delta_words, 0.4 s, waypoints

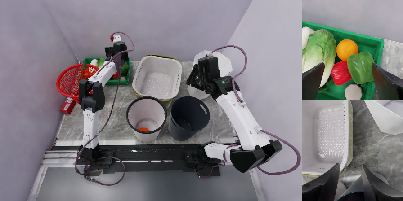R 225 560 454, 2 63 78, 94 25 -23, 41. L -226 671 752, -33 39 86, 94 9 32, 85. Camera 864, 2 86 51, 100 -2 0

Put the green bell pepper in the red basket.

R down 1 away 1 tipaway 0 open 1 L right 15 up 4 away 15 tipaway 3 tipleft 1 open 1
